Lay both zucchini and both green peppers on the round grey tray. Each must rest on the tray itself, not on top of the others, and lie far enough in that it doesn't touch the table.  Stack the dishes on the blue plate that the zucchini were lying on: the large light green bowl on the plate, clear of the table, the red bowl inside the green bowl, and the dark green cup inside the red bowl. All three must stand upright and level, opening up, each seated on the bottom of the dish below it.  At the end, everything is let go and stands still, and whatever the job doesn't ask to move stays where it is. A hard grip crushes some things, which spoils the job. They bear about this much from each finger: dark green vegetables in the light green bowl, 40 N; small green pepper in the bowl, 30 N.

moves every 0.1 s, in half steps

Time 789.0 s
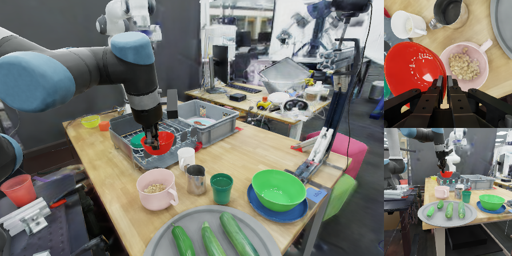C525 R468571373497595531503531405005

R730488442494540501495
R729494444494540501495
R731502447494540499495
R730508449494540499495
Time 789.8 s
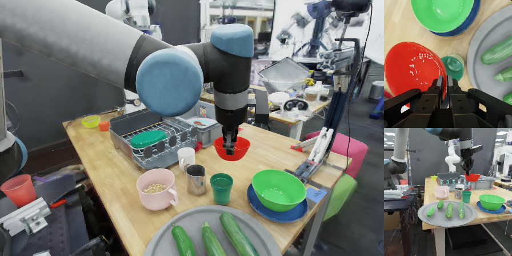C525 R523572361507596526472526408005

R718558458494534501495
R709576460496530499495
R664590468496522499495
R621598476498516500495
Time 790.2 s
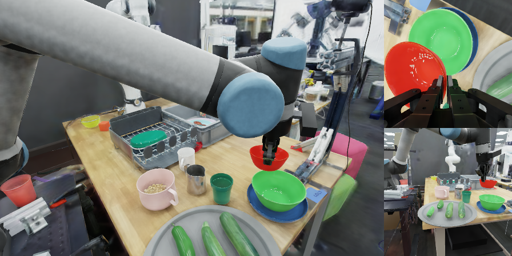C525 R547580357509597523461525411005

R576576483498510500495
R544552488498506500495
R525528492
R514514493
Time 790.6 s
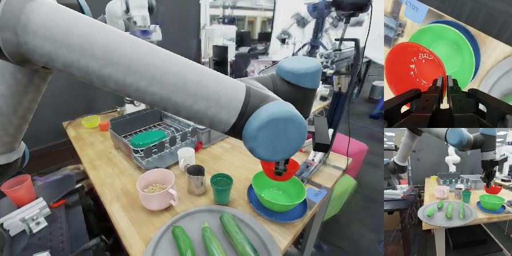C525 R553588356510597522458524413005

R508506494
R508502494
R505500495
R503498495
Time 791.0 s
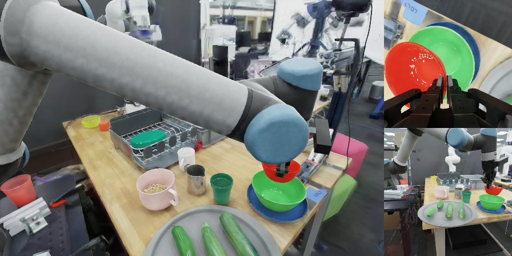C525 R554589356510597521458524413005

R503498497
hold
hold
hold
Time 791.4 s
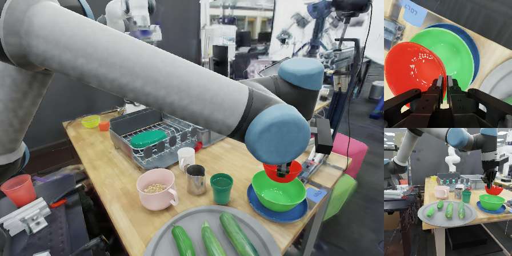C525 R554589355511597521457524413005

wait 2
R496522501
R494544501
R494572501
R494594501
R494596501
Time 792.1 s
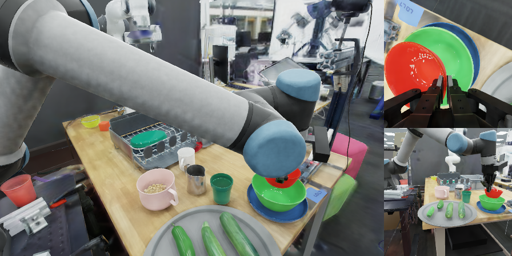C525 R554595355511597521458524413005

R496594501
R496578501
R496566501
R496556501
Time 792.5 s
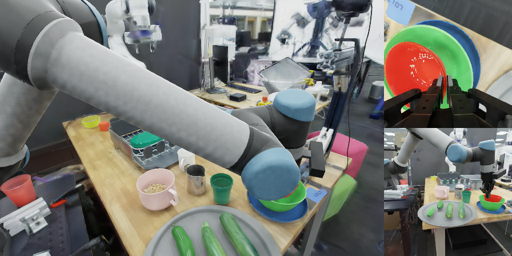C525 R554604355511597521458524413005

R496548501
R496536501
R496526501
R496518501
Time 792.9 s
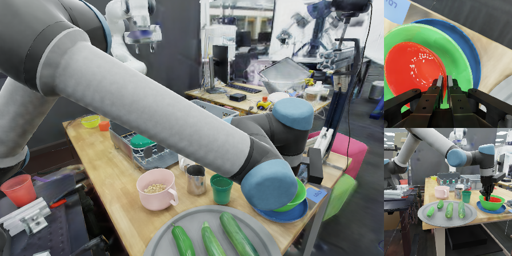C525 R554608355511597521458524413005

R494512501
R496508501
R496504501
hold
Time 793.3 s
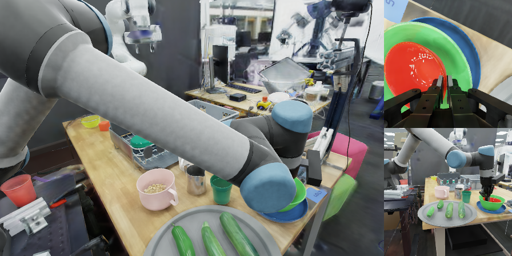C525 R554610355511597521458524413005

hold
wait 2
R500498502502500500514
R500498502502500500509
R500498502500500500509
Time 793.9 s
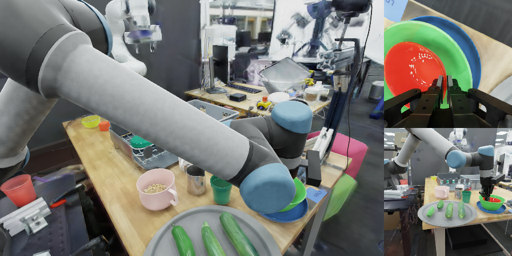C525 R554610356510597522458524413010

R500498500500500500509
hold
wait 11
R499478496
R496460491
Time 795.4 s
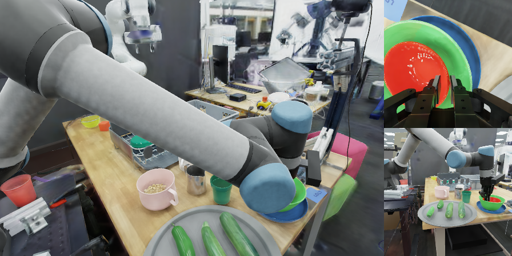C525 R553609356510597522457524413014

R486428488498500500540
R479404487498500501540
R442374500490500506540
R412352514484500508540
